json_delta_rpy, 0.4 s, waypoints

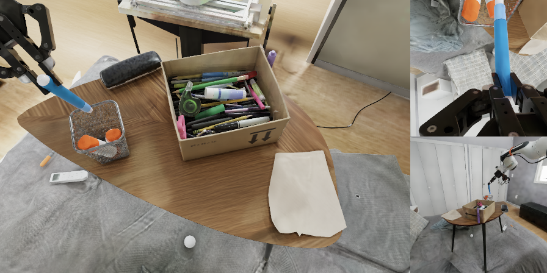R 775 32 243, 34 64 -69, -78 60 17, 17. Camera 941 319 552, -42 -12 -90, -28 96 0

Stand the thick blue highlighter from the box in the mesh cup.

{"arm": {"position": {"x": 16.3, "y": -12.5, "z": 4.6}, "rotation": {"roll": 4.0, "pitch": -1.7, "yaw": -2.2}, "grip": 0.00}}
